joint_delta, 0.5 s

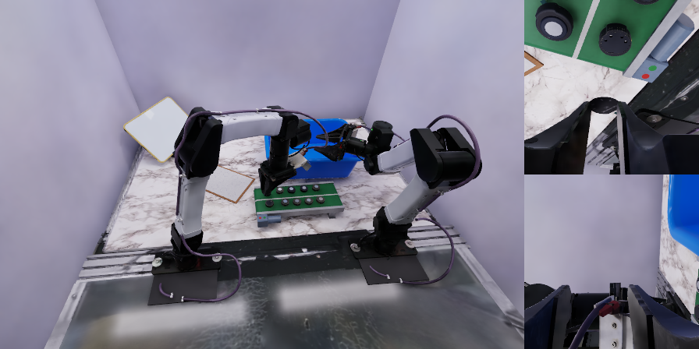R joints -1 78 24 55 -59 91, 293 -145 211, 54 84 0, -1 1 -100, 46. L joints -58 107 93 -77 1 8, 172 48 124, -2 2 -100, -91 -42 1, 22. Camera -386 112 710, 73 -6 -68, -8 -100 0

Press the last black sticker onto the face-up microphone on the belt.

R507541492606519583499 L483523488540497471490
